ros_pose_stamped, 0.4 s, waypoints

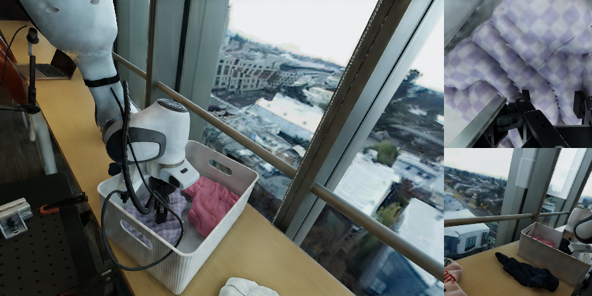R 516 -8 35, -1 0 -100, 40 92 0, 45. Camera 304 -414 552, 61 63 -49, 78 -58 22
pose: {position: {x: 0.5163, y: -0.0081, z: 0.0352}, orientation: {x: -0.203, y: -0.979, z: 0.000, w: 0.004}}
gripper: {position: 0.0454}

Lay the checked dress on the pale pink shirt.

pose: {position: {x: 0.5222, y: -0.0079, z: 0.0314}, orientation: {x: -0.207, y: -0.978, z: -0.002, w: 0.003}}
gripper: {position: 0.0018}
